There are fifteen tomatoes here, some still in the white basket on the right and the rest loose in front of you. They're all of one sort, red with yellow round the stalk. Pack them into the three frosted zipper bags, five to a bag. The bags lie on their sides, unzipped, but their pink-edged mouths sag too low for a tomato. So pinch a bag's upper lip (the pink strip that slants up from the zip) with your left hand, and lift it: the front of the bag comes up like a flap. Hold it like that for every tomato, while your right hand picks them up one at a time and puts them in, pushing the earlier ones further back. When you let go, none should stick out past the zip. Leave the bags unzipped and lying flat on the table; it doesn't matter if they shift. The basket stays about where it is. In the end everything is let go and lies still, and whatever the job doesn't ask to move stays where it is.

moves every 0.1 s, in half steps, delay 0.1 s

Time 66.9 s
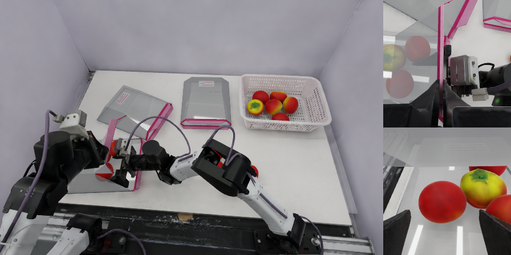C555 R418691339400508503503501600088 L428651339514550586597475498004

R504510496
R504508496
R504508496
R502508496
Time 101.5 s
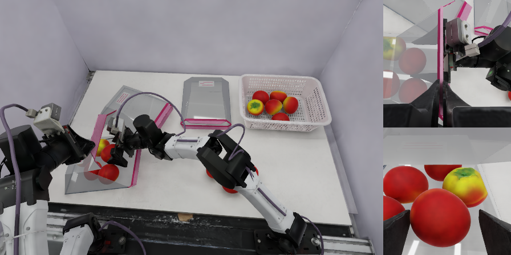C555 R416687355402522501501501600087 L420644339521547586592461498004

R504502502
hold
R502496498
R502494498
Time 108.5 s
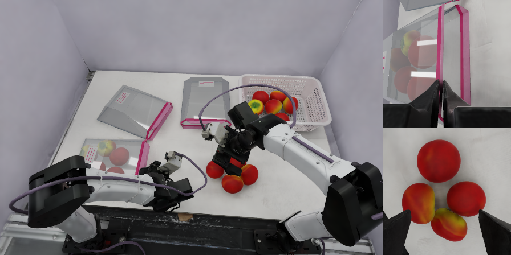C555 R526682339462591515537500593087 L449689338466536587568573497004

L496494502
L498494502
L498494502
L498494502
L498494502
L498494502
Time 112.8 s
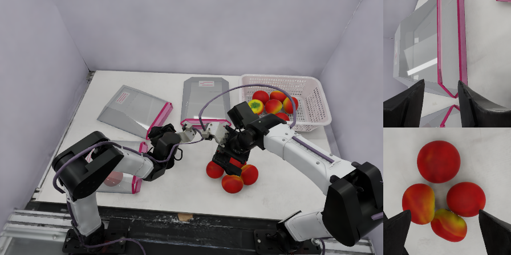C555 R525682339462591515537500593087 L459690379491531595547585476042

L525506521505518493500
L526506515503516494500
L526504513503516494500
L527502511504514496500
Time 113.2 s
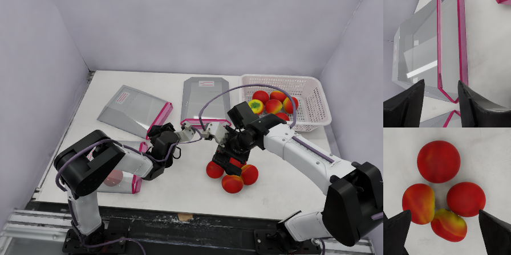C555 R525682339462591515537500593087 L459691381493531595547585476042

L525502511504514496500
L525504511504514496500
L523502509504512496500
L517498506504508496500
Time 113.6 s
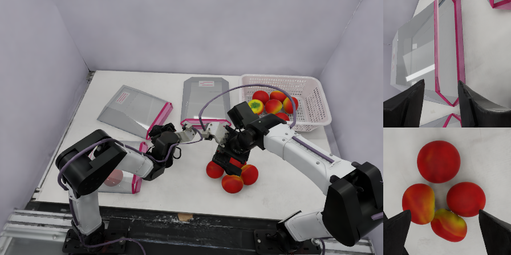C555 R525682339462591515537500593087 L460691382496530595547585475042

L511494505504504496500
L504494504
hold
hold
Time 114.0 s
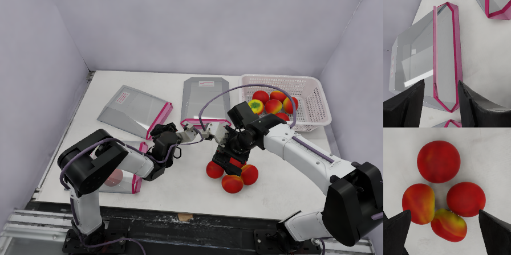C555 R525682339462591515537500593087 L463691383500529596548584474042

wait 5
L493500511498494502500
L489500525498490502500
L481504542498488500492
L480508553500488500492
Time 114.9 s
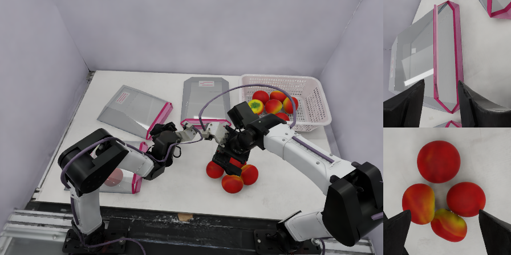C555 R525682339462591515537500593087 L462691384499529596548584475041

L481510546500492500490
L490512537500498500495
L503502524502502500493
L512490519504504498500
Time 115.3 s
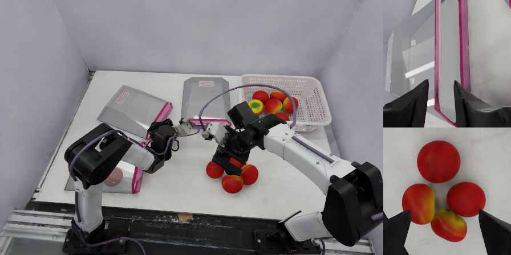C555 R525682339462591515537500593087 L457695390492531595548585476031

L518482514506504495500
L518480514506504495500
L516480514506504495500
L515480512506502495500
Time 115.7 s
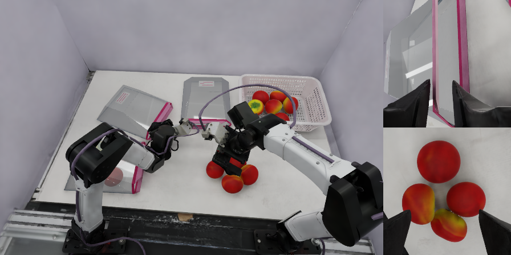C555 R525682339462591515537500593087 L457696391493531595547585476028

L513484511506502495500
L509488505
L504496502
hold
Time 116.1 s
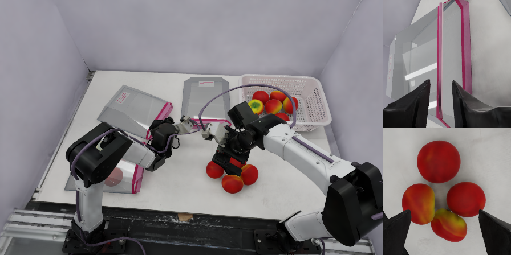C555 R525682339462591515537500593087 L458694392494529595549584477028

hold
L502500500500500500489
L500500500500500500489
L500500500500500500491
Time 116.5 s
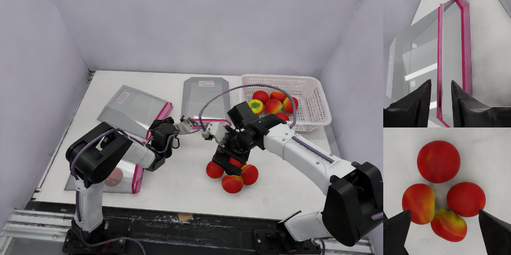C555 R525682339462591515537500593087 L458694392494529595549584477025

hold
hold
hold
L500500500500500500483
L500500500500500500483
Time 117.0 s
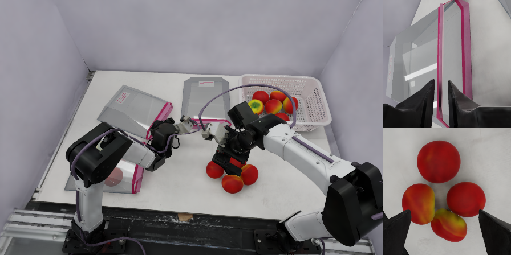C555 R525682339462591515537500593087 L458694392494529595549584477013

L500500500500500500490
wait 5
L502488498495500493497
L504478498492500485497
L507458495487500471497
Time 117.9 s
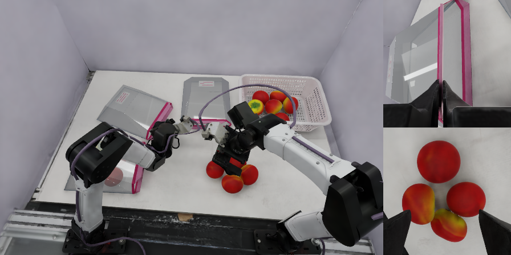C555 R525682339462591515537500593087 L458694392494529595550584477004

L509436493481500460497
L509422493478500448497
L509416493477500442497
L507420493477500440497
